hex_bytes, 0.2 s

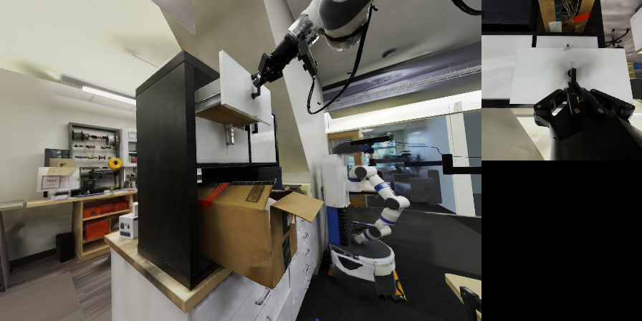R 80 -313 556, -69 49 53, -60 1 -80, 12. Camera 370, 0 -5 100, 100 5 0

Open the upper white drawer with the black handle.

8A38036E280880A7FAFE9
